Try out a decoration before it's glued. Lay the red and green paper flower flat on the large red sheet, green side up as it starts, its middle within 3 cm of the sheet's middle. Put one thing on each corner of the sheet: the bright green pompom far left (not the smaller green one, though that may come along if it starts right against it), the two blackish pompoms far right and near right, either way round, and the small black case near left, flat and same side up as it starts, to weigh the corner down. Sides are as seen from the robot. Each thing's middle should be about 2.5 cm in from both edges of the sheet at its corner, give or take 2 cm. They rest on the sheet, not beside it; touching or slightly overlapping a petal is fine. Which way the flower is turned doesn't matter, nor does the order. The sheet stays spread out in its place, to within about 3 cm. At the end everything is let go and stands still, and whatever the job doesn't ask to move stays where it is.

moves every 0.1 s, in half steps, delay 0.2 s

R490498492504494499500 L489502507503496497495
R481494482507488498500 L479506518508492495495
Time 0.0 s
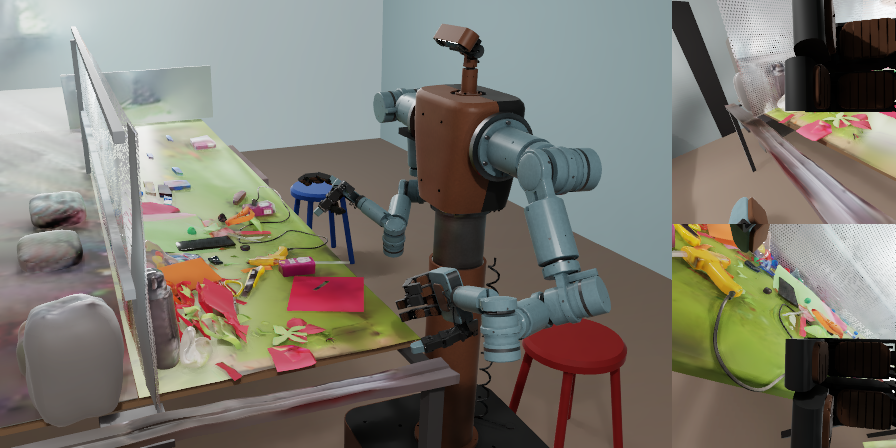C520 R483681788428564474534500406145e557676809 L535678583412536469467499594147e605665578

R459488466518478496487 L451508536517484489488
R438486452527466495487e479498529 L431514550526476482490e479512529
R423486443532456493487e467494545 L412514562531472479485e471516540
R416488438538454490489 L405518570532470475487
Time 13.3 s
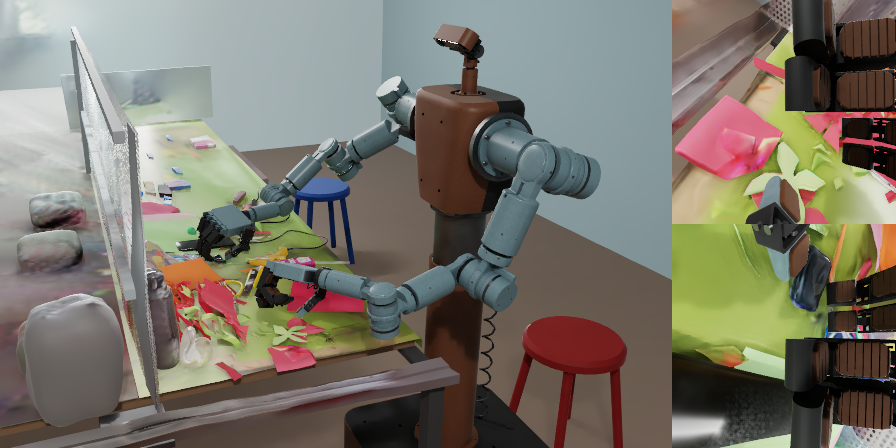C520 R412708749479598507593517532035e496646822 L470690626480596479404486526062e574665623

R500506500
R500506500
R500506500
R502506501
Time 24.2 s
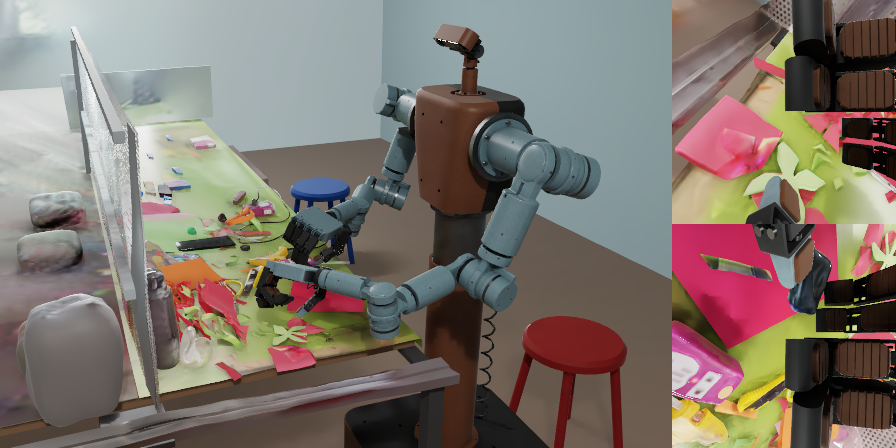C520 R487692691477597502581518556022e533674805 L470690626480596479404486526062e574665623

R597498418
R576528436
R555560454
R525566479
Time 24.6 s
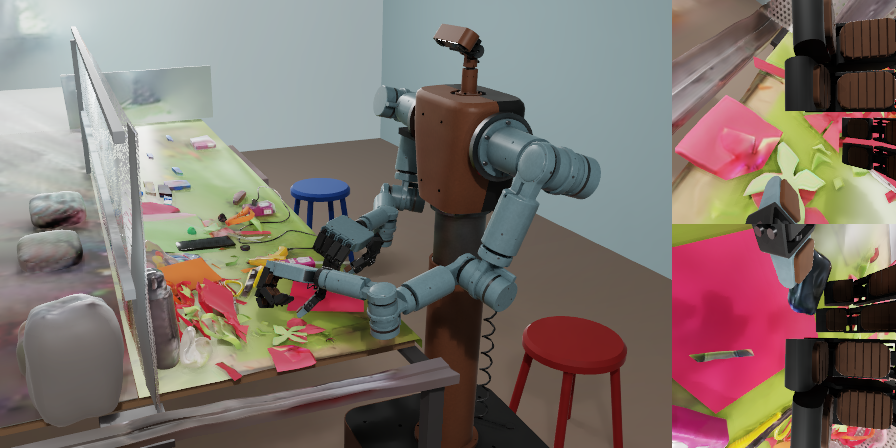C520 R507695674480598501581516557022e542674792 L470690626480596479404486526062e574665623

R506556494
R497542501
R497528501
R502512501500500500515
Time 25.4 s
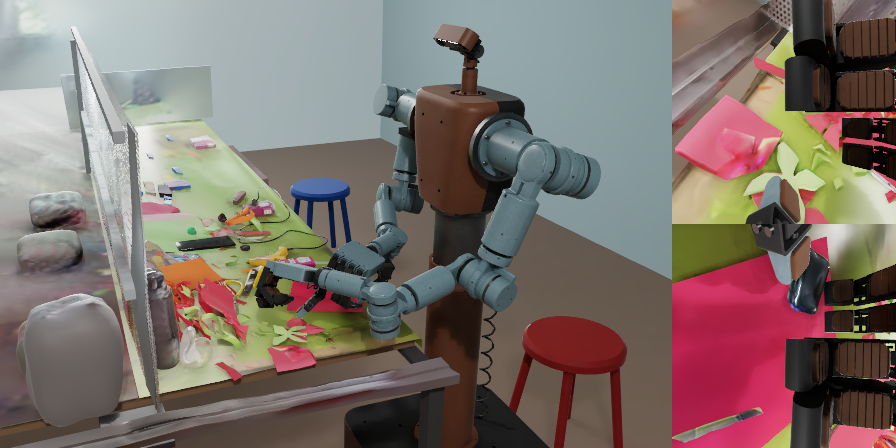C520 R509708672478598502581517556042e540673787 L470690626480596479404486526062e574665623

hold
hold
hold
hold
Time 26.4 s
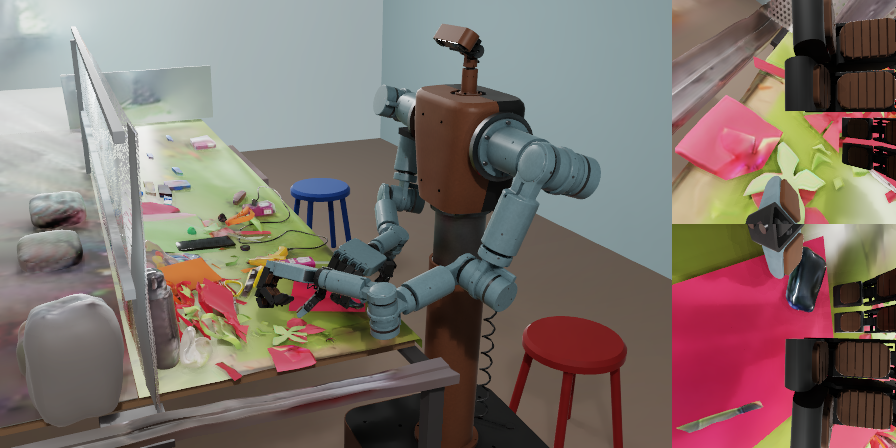C520 R510707673478598502581517556050e541674788 L470690626480596479404486526062e574665623

R497440503
R493414508
R464424536499506497500
R435442564503512497500
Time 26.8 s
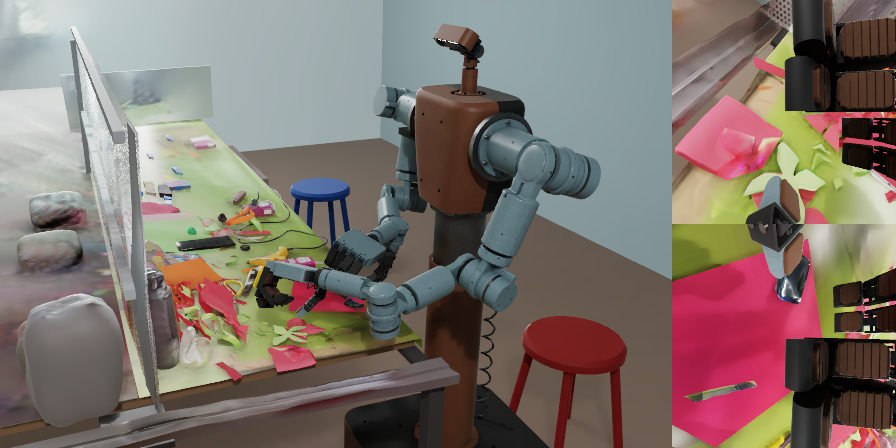C520 R509695674477597503580518557050e544674790 L470690626480596479404486526062e574665623

R416472580506514496500
R415492582504516495500
R409502586506516500500
R409500586506514500500e458500551
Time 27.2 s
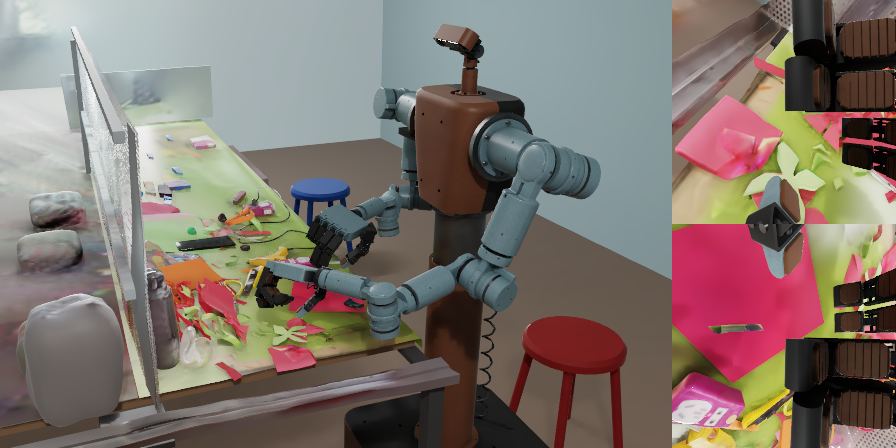C520 R492688689479597509586514549050e547676797 L470690626480596479404486526062e574665623

R407500588506514500500
R408498586506514500500
R407498588506516500500
R408498586506516500500
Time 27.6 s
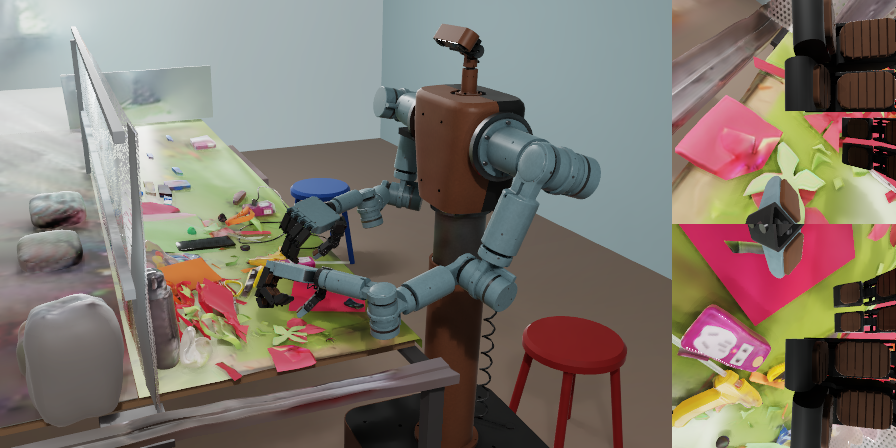C520 R473689708481597516591511541050e539675807 L470690626480596479404486526062e574665623

R407498588506514500500e444480550
R407498588506514500500e443476552
R404498589510516502500
R407498588508516501500
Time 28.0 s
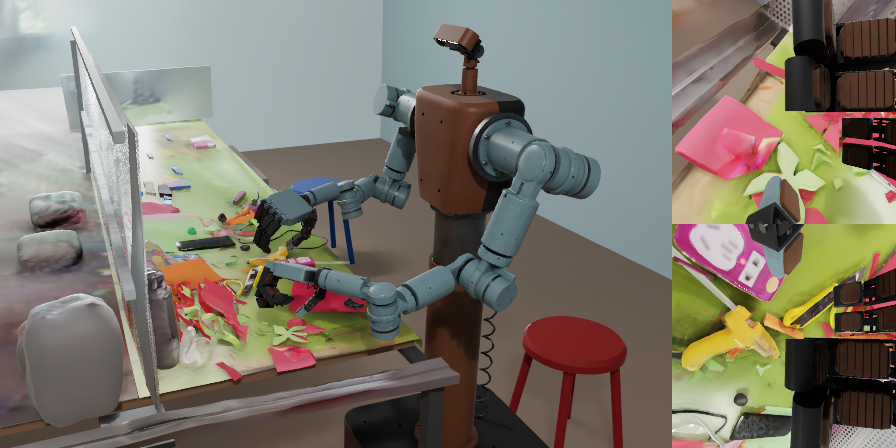C520 R454688726483596522595510531051e530672816 L470690626480596479404486526062e574665623

R407498588506514500500
R407498588508514501500
R406496590508516501500
R406498590506516500500
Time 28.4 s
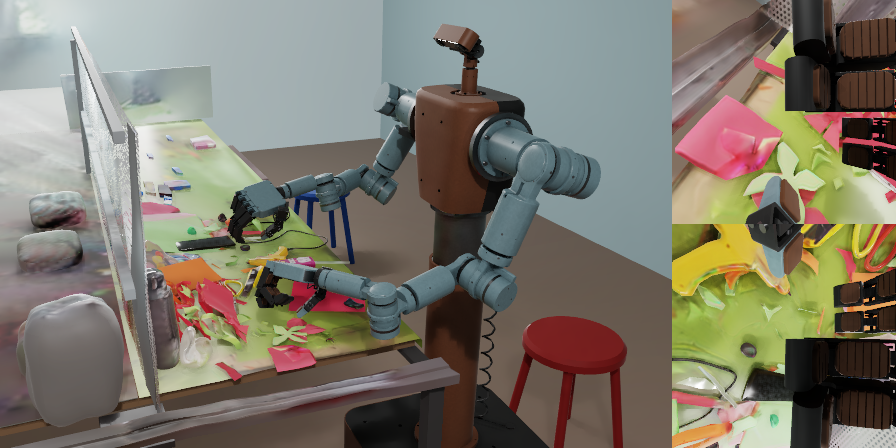C520 R434688745486594530598508521051e521667824 L470690626480596479404486526062e574665623

R407498588506514500500e457464525
R407498588508514501500e457462520
R404496591510516502500 L496508499497502501500
R406496590508516501500 L491516497
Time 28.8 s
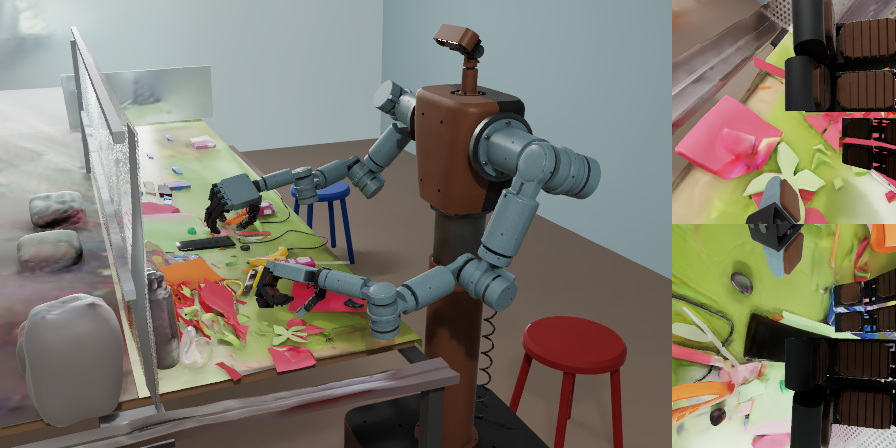C520 R414688764490593536599507510051e513661828 L470690626480596479404486526062e573665622

R407496588506516500500 L483536494497504501492
R407496588506516500500 L476554491496506501492
R417504577506514500500 L481556493
R428512565504512499500 L488552498
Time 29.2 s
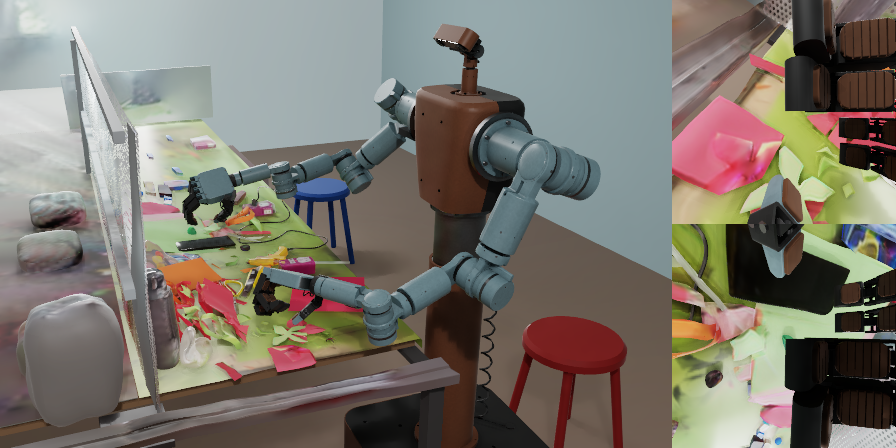C520 R394688783494591542600507499051e505656826 L466698625478595476406486530053e570663620

R460524534503506499500 L496540501
R489530507 L500526500
R499518497 L501512498
R499506497
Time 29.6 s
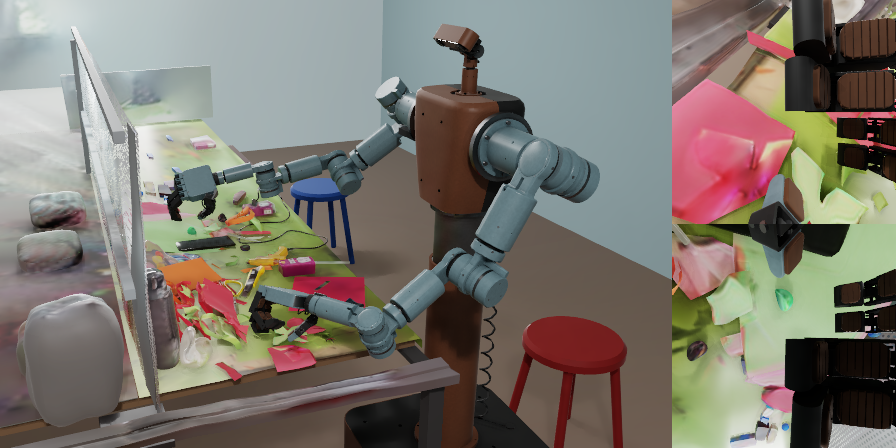C520 R385692792496589545600507494051e501656818 L465707625478595476406486530053e567659617

hold
hold
hold
hold
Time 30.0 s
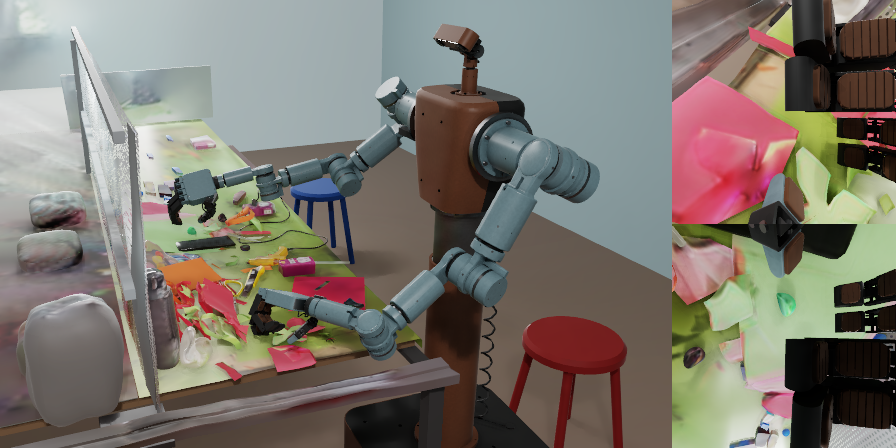C520 R385693792497590544600506494051e502657816 L465707625479595476406486530053e566659616

L498502499
L497504501497500501500
L499504502
hold
L500504500
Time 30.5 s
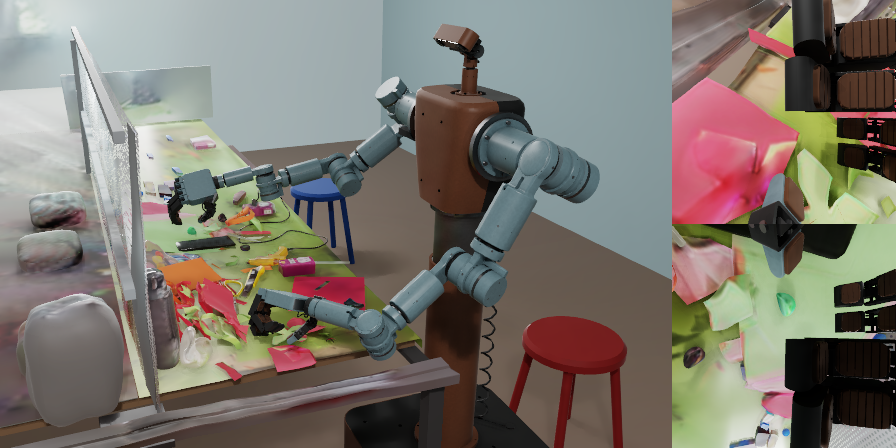C520 R385693792497590544600506494051e502657816 L465707625478594475406486530053e566659616

L500506500
L500506500
L500500500
L500500500
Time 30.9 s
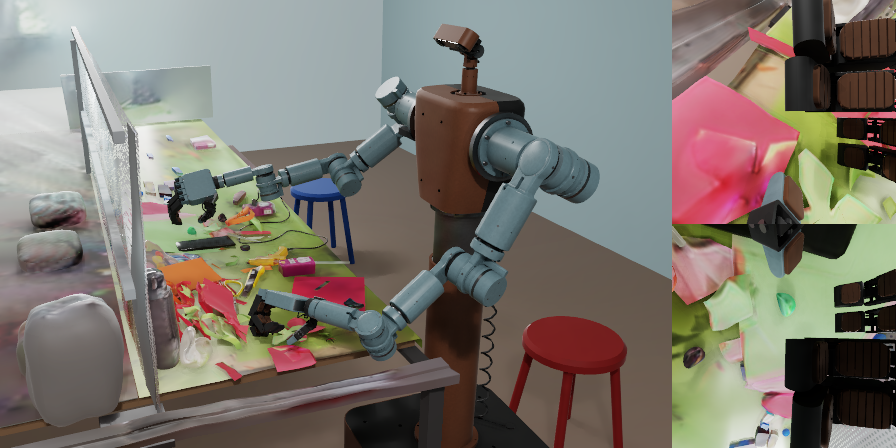C520 R385693792497590544600506494051e502657816 L464708625478594476406486530052e566659616

hold
hold
hold
hold
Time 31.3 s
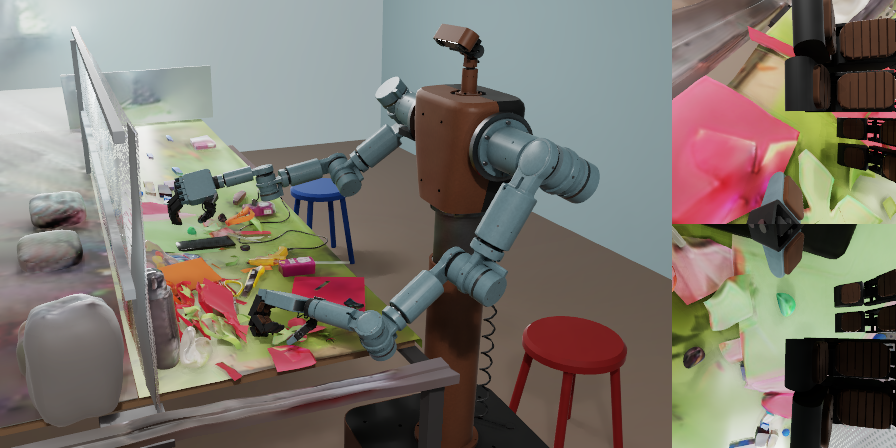C520 R385693792497590544600506494051e502657816 L464708625478594476406486530052e566659616

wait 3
L499502502500500500489
L498506506503500499489
L498508506503500499488
L496508505500500500493
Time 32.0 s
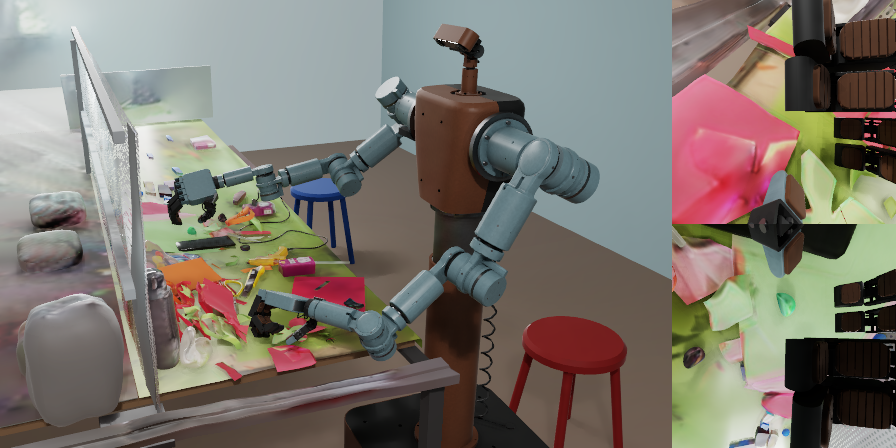C520 R385693792497590544600506494051e502657816 L464709625478595476406486530039e565658616

L497506503500500500487
L499502502500500500491
L500502500500500500487
L500502500500500500490
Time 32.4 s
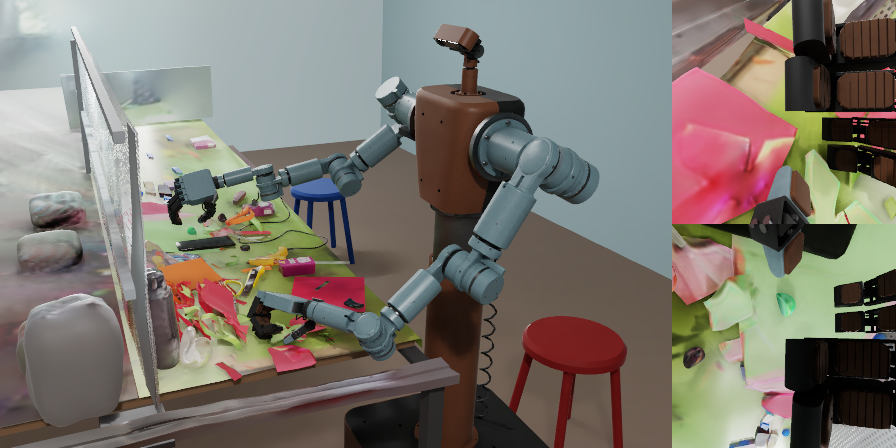C520 R385693792497590544600506494051e502657816 L464709626478595476406486530024e564657615

hold
hold
hold
hold
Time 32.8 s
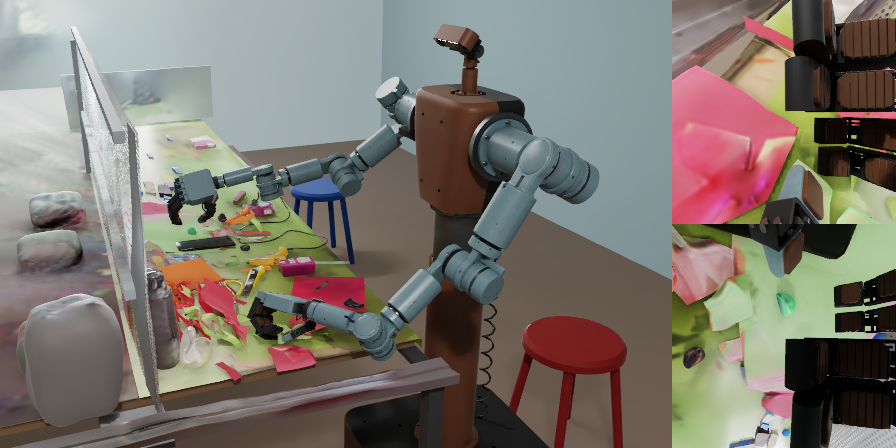C520 R385693792497590544600506494051e502657816 L464710626478595476406486530011e564657615

hold
L501500498500500500495
L500500500500500500495
hold
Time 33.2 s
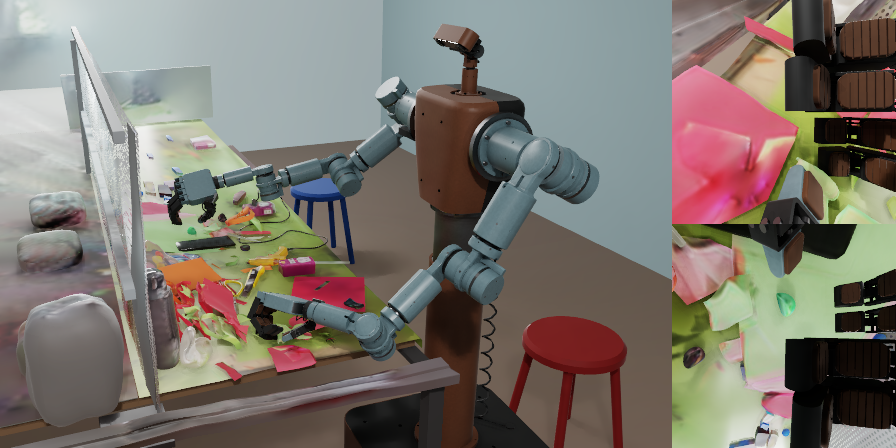C520 R385693792497590544600506494051e502657816 L464710626478595476406486530007e564657615

hold
hold
hold
hold
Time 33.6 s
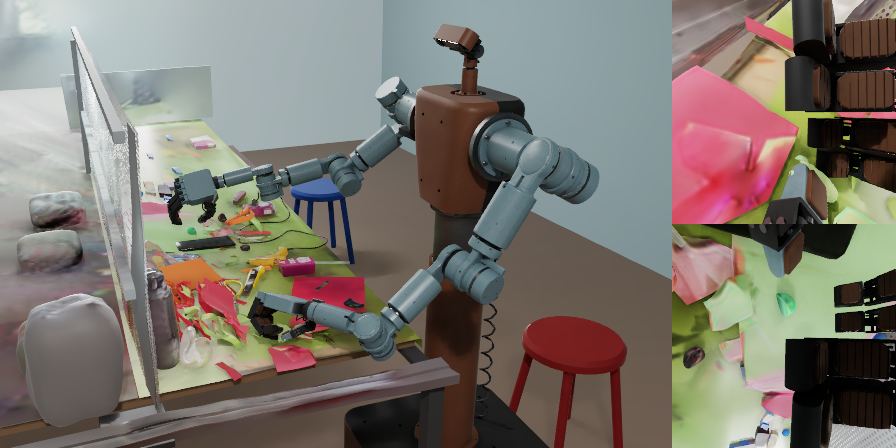C520 R385693792497590544600506494051e502657816 L464710626478595476406486530005e564657615

hold
L500484500
L500470500
L500446500
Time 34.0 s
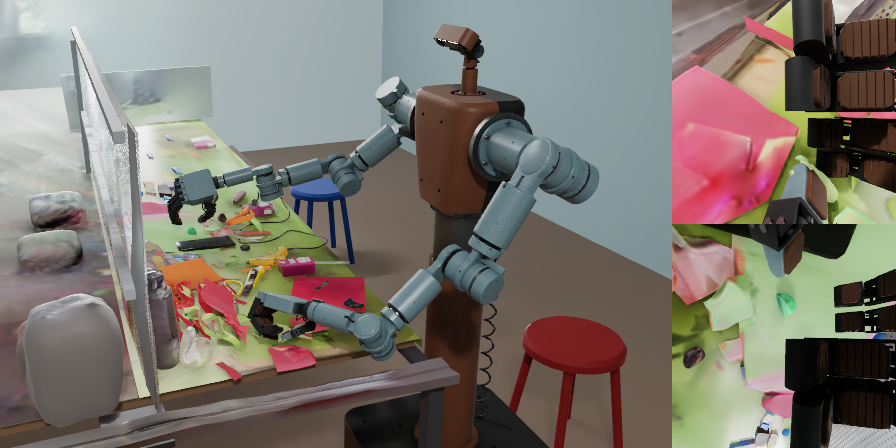C520 R385693792497590544600506494051e502657816 L464709625479595477406486530005e565658616

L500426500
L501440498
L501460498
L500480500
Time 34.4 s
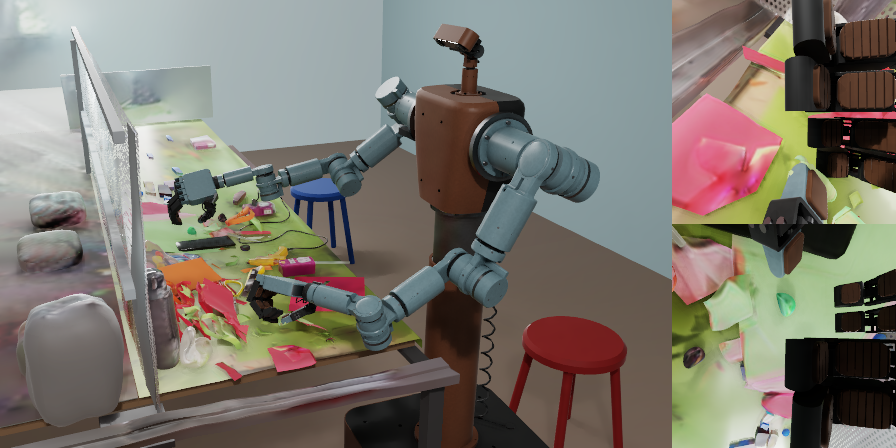C520 R385693792497590544600506494051e502657816 L464696625479595476406486530003e568660618

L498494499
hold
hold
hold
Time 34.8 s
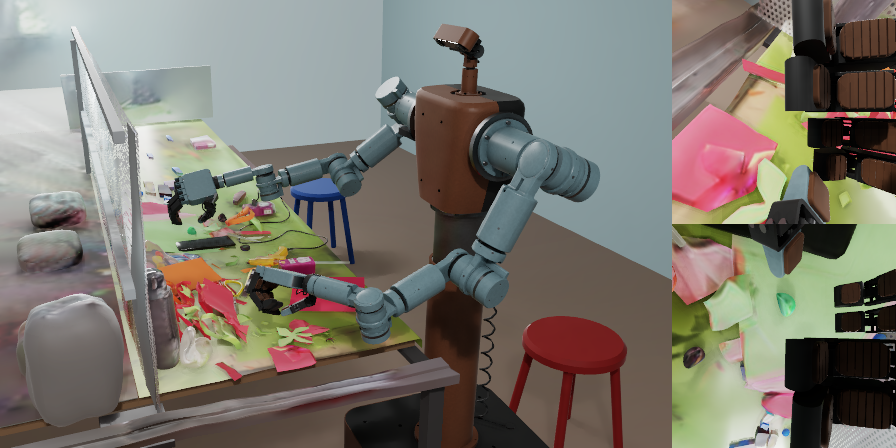C520 R385693792497590544600506494051e502657816 L464694625479595476406486530003e568661619

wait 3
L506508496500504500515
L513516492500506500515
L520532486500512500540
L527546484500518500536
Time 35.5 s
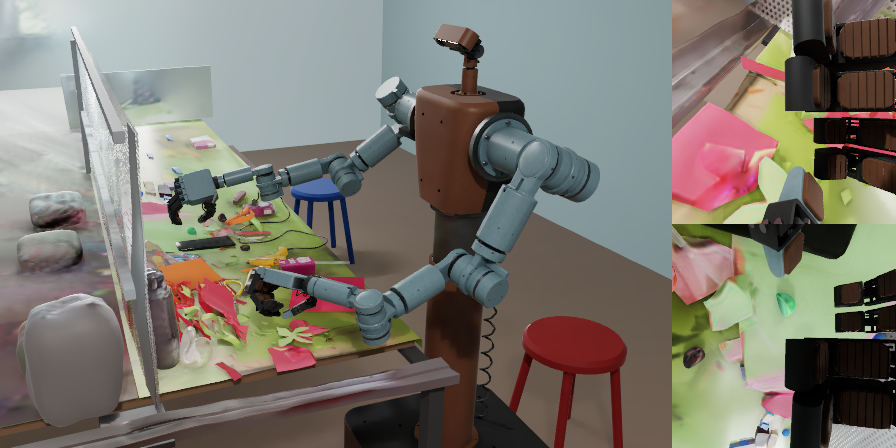C520 R385693792497590544600506494051e502657816 L465695625478595476406486532014e568660617

L519544488501510498518
L509540493
L505532498
L503526499
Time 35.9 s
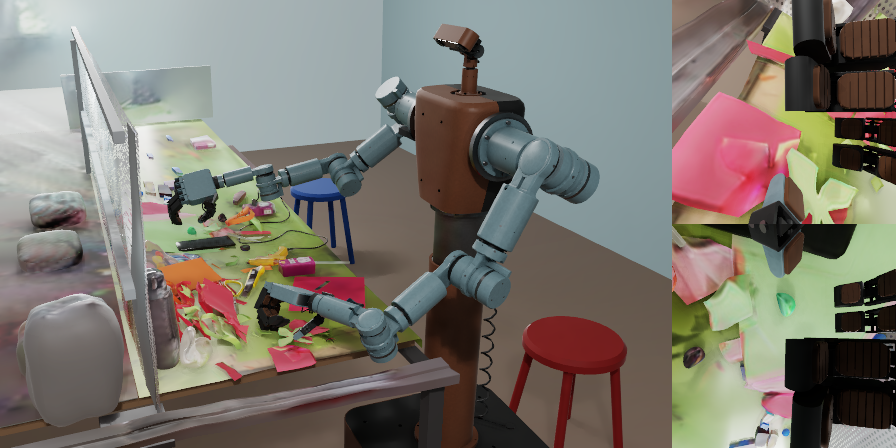C520 R385693792497590544600506494051e502657816 L469705623476595478409486540048e566658611

L500514500
hold
hold
hold
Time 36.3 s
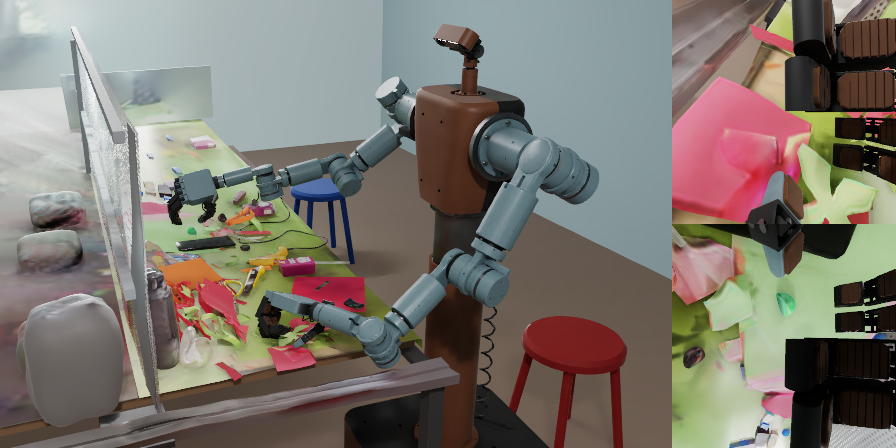C520 R385693792497590544600506494051e502657816 L469708623476595478409486539048e565657610

hold
hold
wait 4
L496502501500500500492
L493506502500500500492
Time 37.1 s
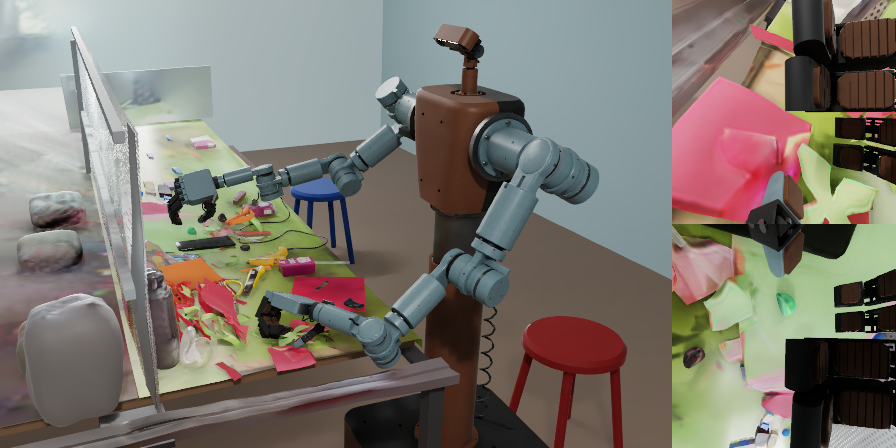C520 R385693792497590544600506494051e502657816 L469708623476595478409486539048e565657610

L495506502500500500487
L495504502500500500492
L497502501500500500489
L498500499500500500491
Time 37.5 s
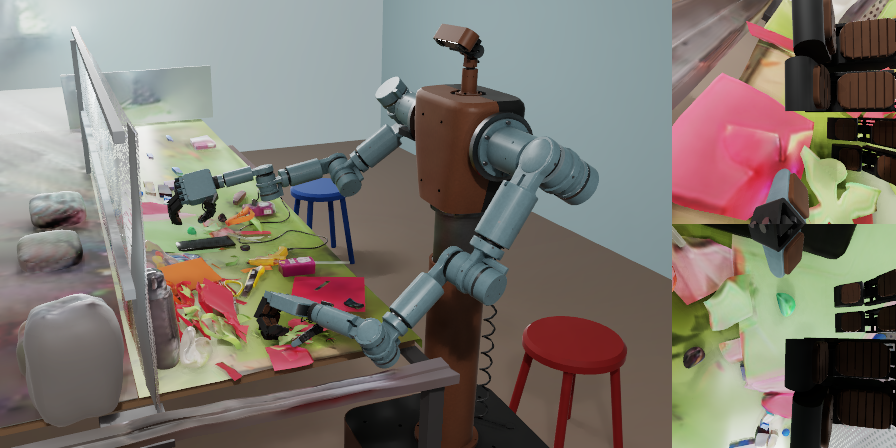C520 R385693792497590544600506494051e502657816 L468709624476595479409486540034e563655609

hold
hold
hold
hold
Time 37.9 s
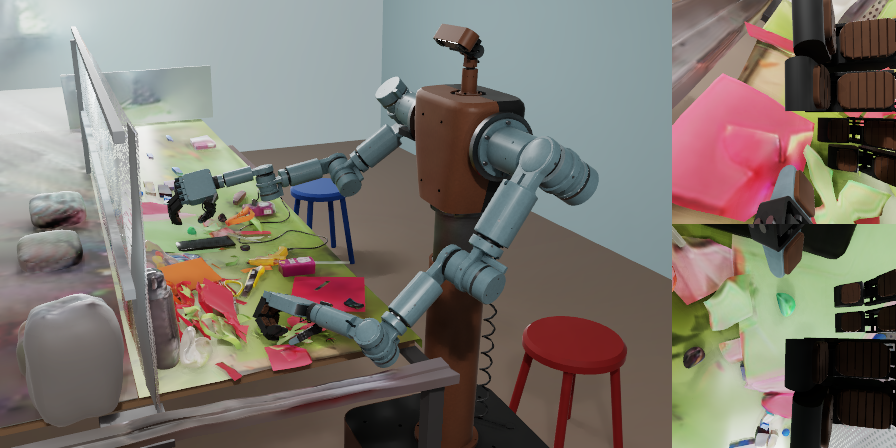C520 R385693792497590544600506494051e502657816 L468709623475595478409486540024e563654608

hold
L500500500500500500489
L500500500500500500489
hold
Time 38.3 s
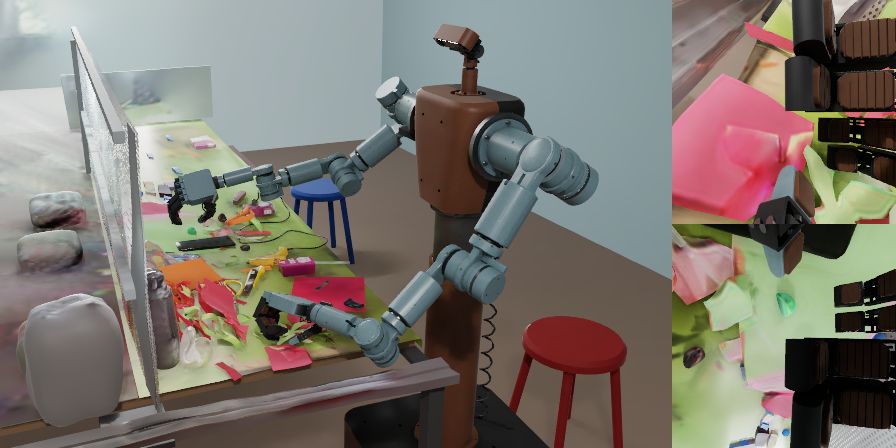C520 R385693792497590544600506494051e502657816 L468709623475595478409486540018e563654608

hold
hold
hold
hold
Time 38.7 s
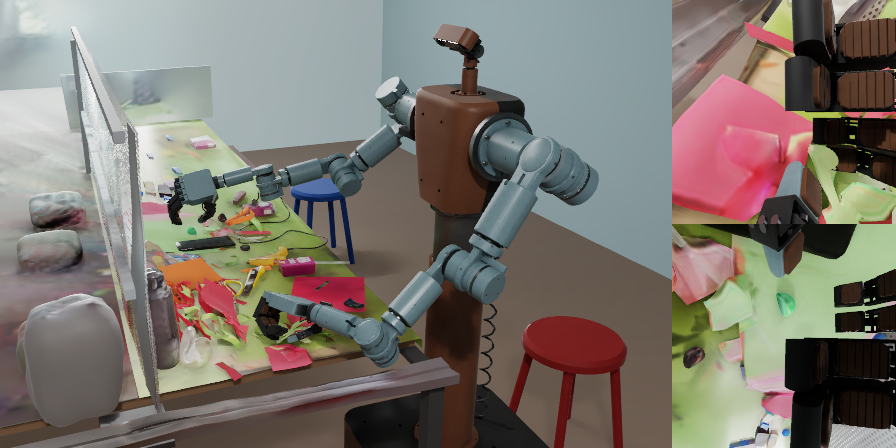C520 R385693792497590544600506494051e502657816 L468709623475594478409486540015e563654608

hold
L500500500500500500495
L500500500500500500495
hold
hold
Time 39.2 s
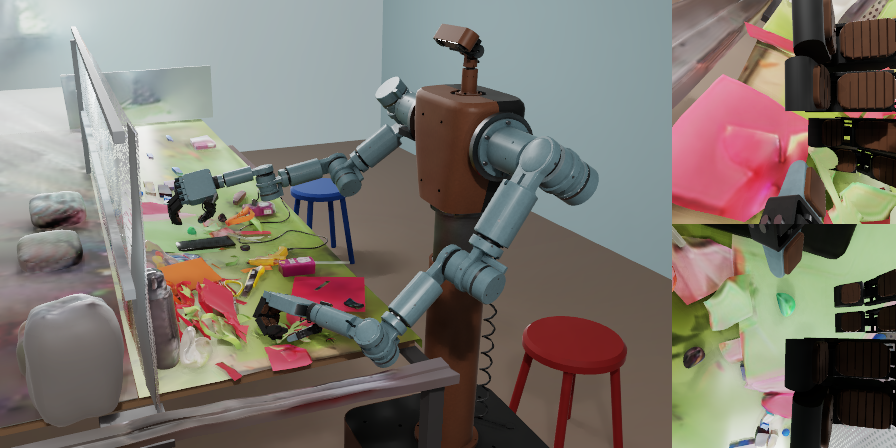C520 R385693792497590544600506494051e502657816 L468709623475594478409486540006e563654608

hold
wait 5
L501492503
L501482503
L502466505
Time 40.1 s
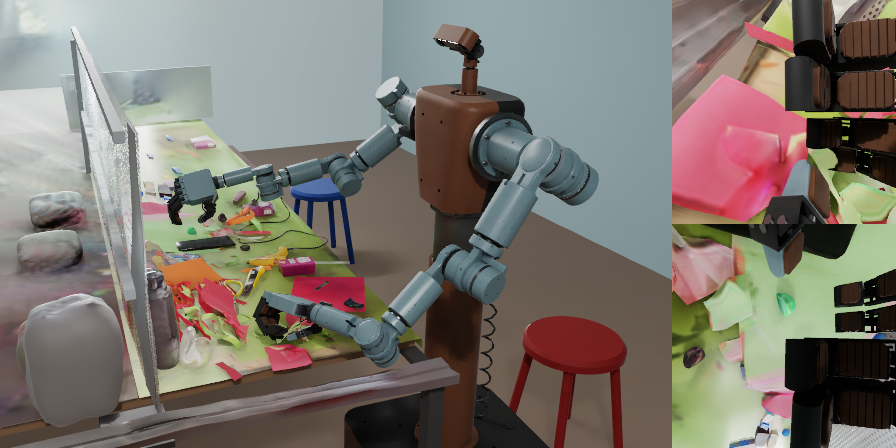C520 R385693792497590544600506494051e502657816 L468708623476595478409486539006e564655609

L502454507
L502464505
L501476503
L501490503
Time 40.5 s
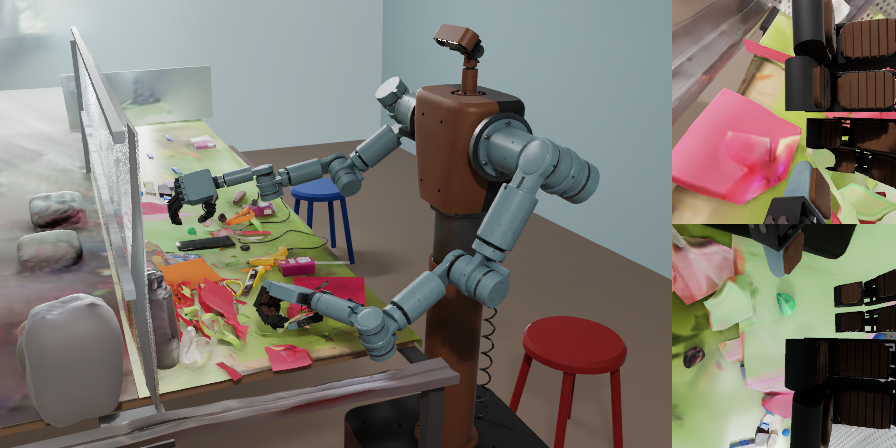C520 R385693792497590544600506494051e502657816 L468700624476595478409486539006e567659612

hold
hold
hold
hold
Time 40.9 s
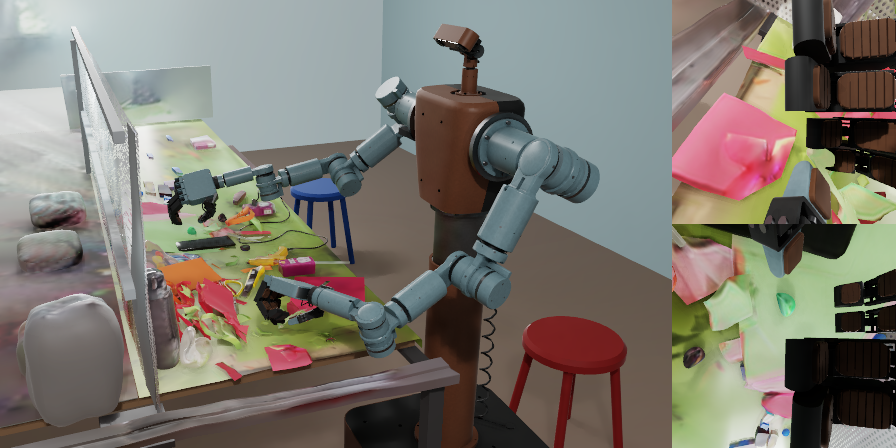C520 R385693792497590544600506494051e502657816 L469699624476595478409486540006e568660613

hold
hold
hold
hold
hold
